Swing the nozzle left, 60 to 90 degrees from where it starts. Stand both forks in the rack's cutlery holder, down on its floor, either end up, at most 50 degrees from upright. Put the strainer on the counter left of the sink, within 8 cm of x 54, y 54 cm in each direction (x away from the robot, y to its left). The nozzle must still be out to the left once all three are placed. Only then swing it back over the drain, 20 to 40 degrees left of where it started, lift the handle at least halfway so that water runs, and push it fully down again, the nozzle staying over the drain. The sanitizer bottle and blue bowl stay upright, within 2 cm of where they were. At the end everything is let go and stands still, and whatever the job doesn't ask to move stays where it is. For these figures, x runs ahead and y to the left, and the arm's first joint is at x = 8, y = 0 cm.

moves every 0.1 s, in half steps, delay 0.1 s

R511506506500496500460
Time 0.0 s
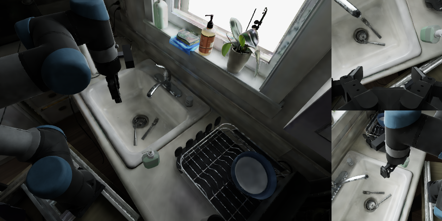C553 R454614353500600499526499404085

R522512514500492500460
R555532534500480500460
R585548551500470500460
R620568571500458500460
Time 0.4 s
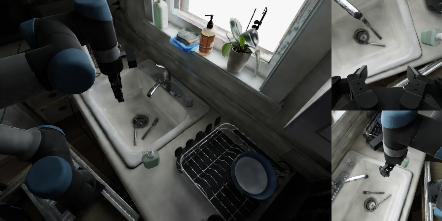C553 R458616355500600499531499405057

R648584585502448500466
R666594597502442500478
R676602602502438500480
R666616611502438500493
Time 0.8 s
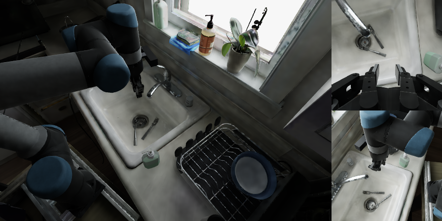C553 R476626366500600499551499414023

R655628617502438500500
R618640617500446500500
R584648615500452502500
R549628595500464502500
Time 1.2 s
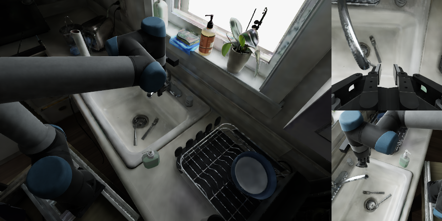C553 R492638378500600500568500427023

R524608577500474502500
R508574550500484500500
R501546531500490500500
R499526518
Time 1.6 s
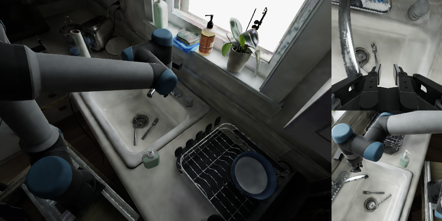C553 R496651387500600500577500436023

R497514508
R497510504
R498506502
R498506502
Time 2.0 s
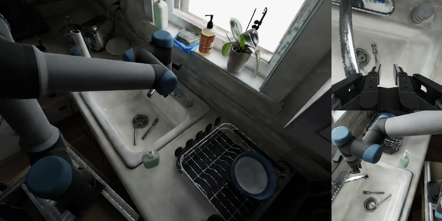C553 R497653389501600500578500437023

R498504500
hold
hold
hold
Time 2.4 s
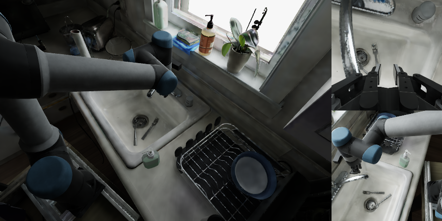C553 R496654389500600500578500437023

hold
R486500502
R475500504
R456498509
R441496514500498500500
R416496527500490500500
R396494538500484500500
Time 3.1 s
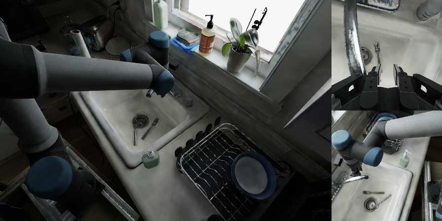C553 R492654390500600500578500438023

R379494557500476500500
R370494572502472498500
R370494588502468498500
R372496600502466498500
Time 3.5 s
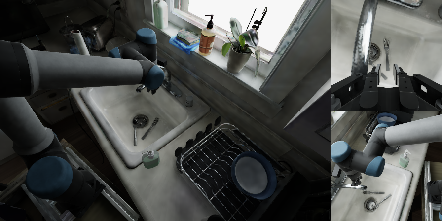C553 R477654397500600499584500446023

R384496614502466500500
R393496628500466500500
R408496641500466500500
R420496649500466500500
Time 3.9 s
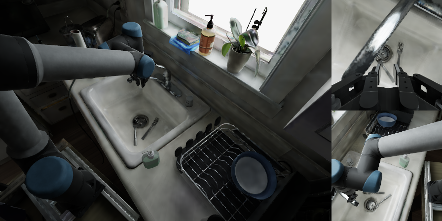C553 R464654409500600500590500457023

R438496652500466500500
R453496650500468500500
R469498627500472500500
R479498602500478500500
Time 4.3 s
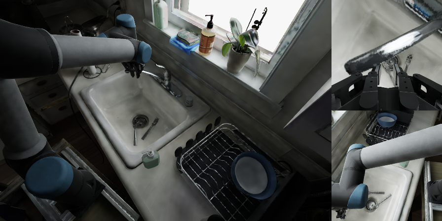C553 R456654426500600500595500470023

R489498569500486500500
R493498543500492500500
R498498524
R500498512
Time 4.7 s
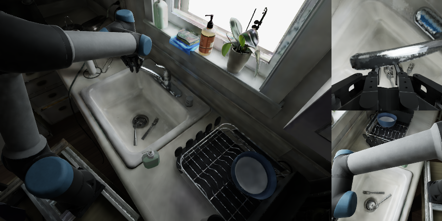C553 R454654436500600499597500477023

R501496506
R501496504
R499496504
hold
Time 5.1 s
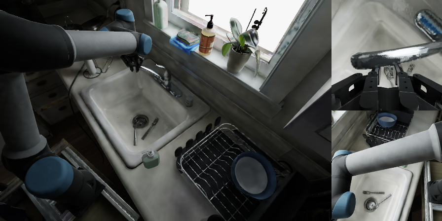C553 R454654437500600499597500478023

hold
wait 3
R494504485
R488506474
R470514434
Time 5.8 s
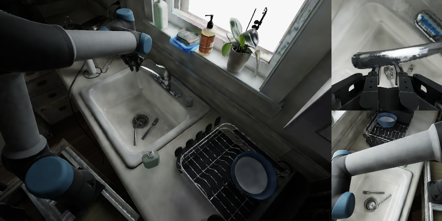C553 R454654437500600499597500478023

R454518401500498500500
R448540364500490500500
R446560335498484500500
R466592326494470499500
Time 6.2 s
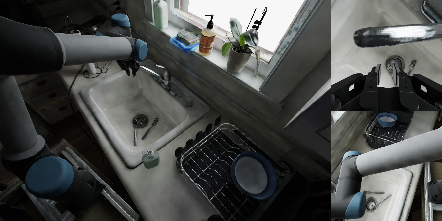C553 R449657427499600499598500479023

R484620327490458498500
R505646339486452500500
R520664353482448499500
R524680368478452500500
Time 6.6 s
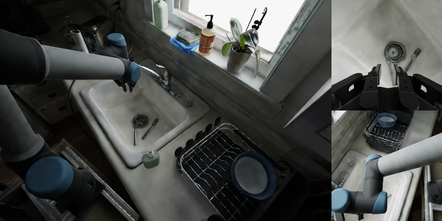C553 R446670407500600495600500494023

R524692380476458500500
R518704393472470499500
R510710404470480497500
R504702415468488497500
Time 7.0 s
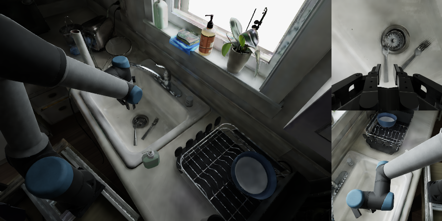C553 R449696392502599484599500513023

R500694425470494495500
R498656441474498496500
R497622455480498497500
R497580469486500498500
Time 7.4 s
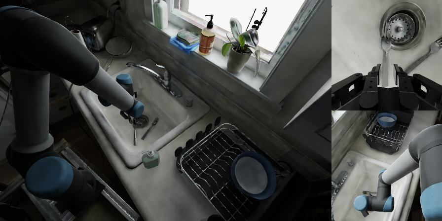C553 R449717384504596473599500516023

R499548482492500499500
R500526490
R501512494
R500506498
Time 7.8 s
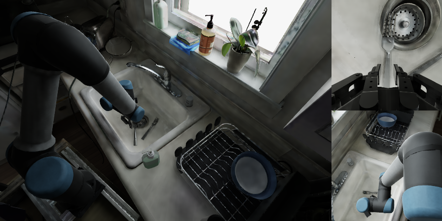C553 R449723382505595470599500516023

hold
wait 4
R500506500
R500514498
R500520498
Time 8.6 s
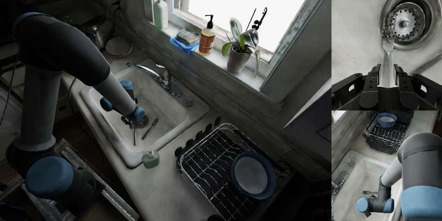C553 R449724382505595469599500516023

R502526498500502500500
R502528498
R502530500
R502528500
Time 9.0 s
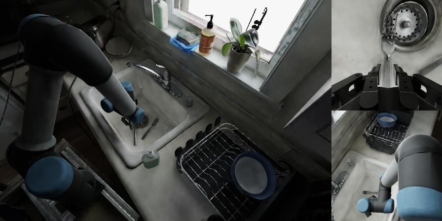C553 R449727381505595469599500515023

R502526500
R502522500
R502516500
R502512500
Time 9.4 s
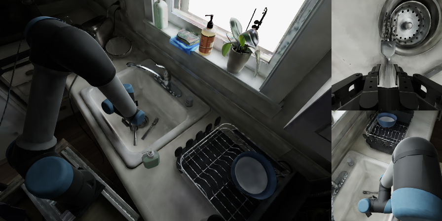C553 R449730381505595469599500515023

R502508500
R502504500500502500477
R502502500500502500477
R502500500500502500477
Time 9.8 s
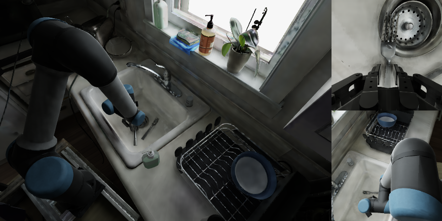C553 R449731381505595469599500515022

hold
R502498498500500502491
R502496498500500502490
R502496498500500502490
hold
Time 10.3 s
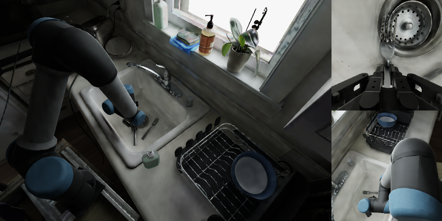C553 R449731381505595469599500515010

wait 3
R500482500
R500466500
R500432502504506501491
R500402500508510499491
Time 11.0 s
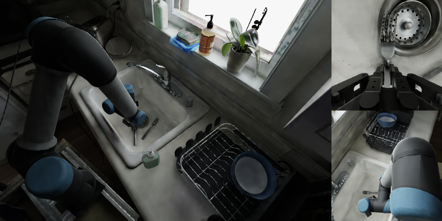C553 R449729381504595469599500515009

R500358500516522501491
R500324500522530500491
R513300494528548492491
R526286488531562487491
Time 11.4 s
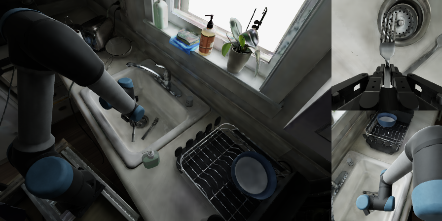C553 R449715382502597474600499507009

R548292478533578475491
R566304468532592465491
R580320461531600459491
R590330458530606454491
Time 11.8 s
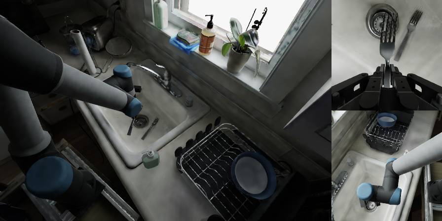C553 R455690380506599486597491477009

R595336455528608452491
R597340453527610450491
R599342452527610450491
R599342452527612450491
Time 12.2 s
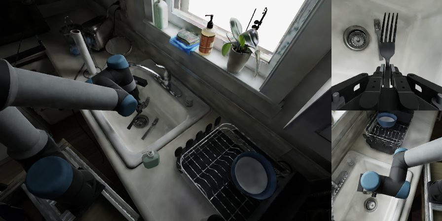C553 R466670376520598491574479436009

R599340452527612450491
R601338452527612448491
R604338450527612448491
R604338446527610448491
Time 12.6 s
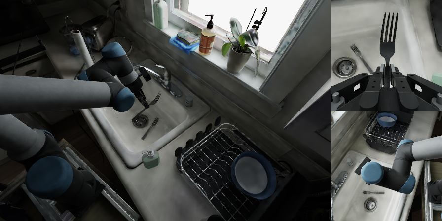C553 R478652370536593488532476408009

R614342434525610447491
R625346421523608445491
R638360401517602448491
R649372383512596449491
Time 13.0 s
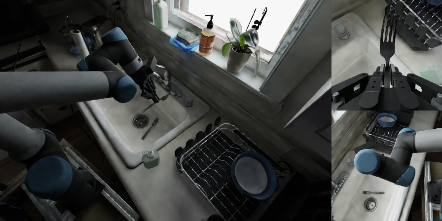C553 R491634363548585478483484403009

R656394366506584454491
R660414352501574458491
R660436342496562465491
R661454336491554470491
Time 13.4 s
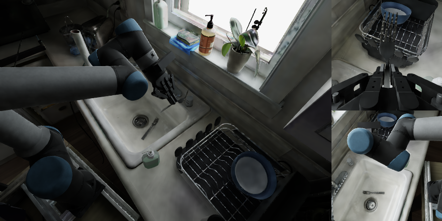C553 R510621349553576462447494415009

R660468332488546474491
R660478328486540477491
R659484326483536479491
R659488324483534481491
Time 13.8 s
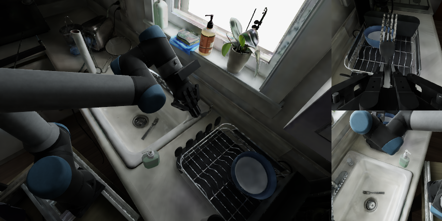C553 R529617329552568448431498428009

R650490332483530483491
R642490343485528483491
R612492373486524488491
R588494399489518490491
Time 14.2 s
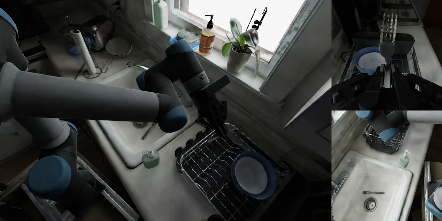C553 R550615308549559436421499438009

R556494432493512493491
R533496459497508495491
R518496477
R508498487
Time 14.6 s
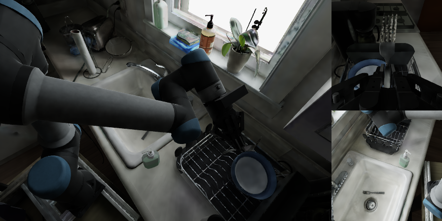C553 R556615300548556433418500443009

R503498492
R501498496
hold
hold
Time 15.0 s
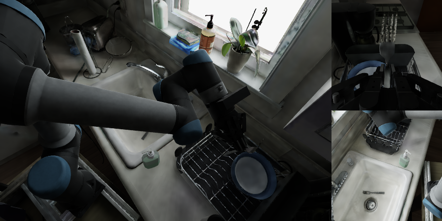C553 R557615299547556432418500443009

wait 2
R510498491498500500491
R519498481
R546498453494500497491
R573496427491500494491
R602496397489500494491
R624494375487500492491
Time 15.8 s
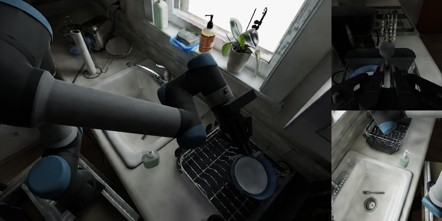C553 R563614293548554431418500443009

R639494359485502491491
R649494348484502489491
R642502353485502491491
R634510362487500492491
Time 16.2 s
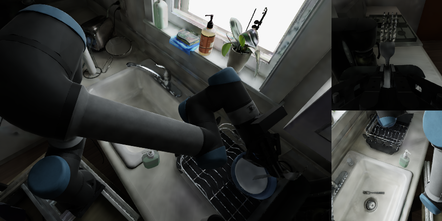C553 R580613276549547427417500444009

R607542390494500497491
R583572414500500502491
R554606444507500507491
R534630465512500512491
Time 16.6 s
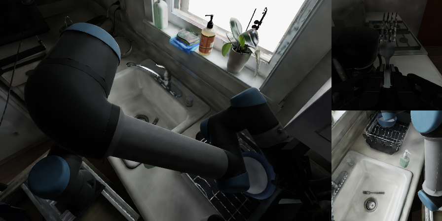C553 R592618263549545426417500444009

R519638481514500514491
R512636490514500514491
R505618495512500512491
R502600498509500510491
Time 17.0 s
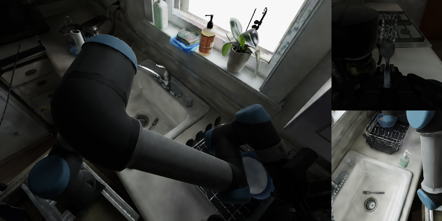C553 R595633261547551428417498445009

R500582500505500507491
R500568500
R498550502
R498534502
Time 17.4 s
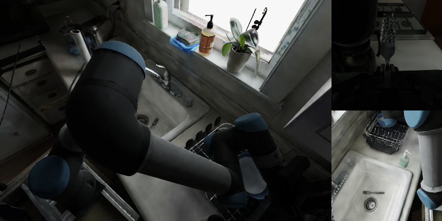C553 R595642261545554429417497445009

R498522502502498500514
R498516502502498500514
R498512502502498500514
R498510502502500500514
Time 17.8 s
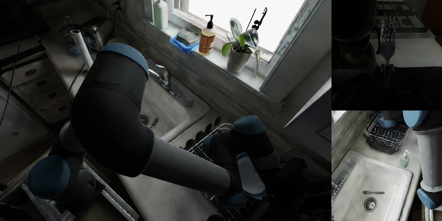C553 R595644261546554429417498444014

R500506502500500502505
hold
hold
hold
